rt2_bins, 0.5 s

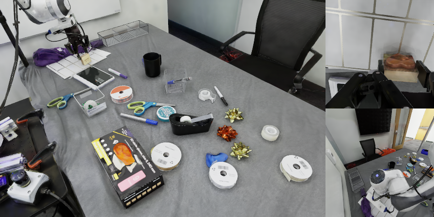R 506 432 52, 6 -17 -98, 94 33 0, 52. Camera 265 -724 608, 40 62 -67, 81 -58 -5

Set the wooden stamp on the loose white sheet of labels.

0 128 128 128 128 128 129 51
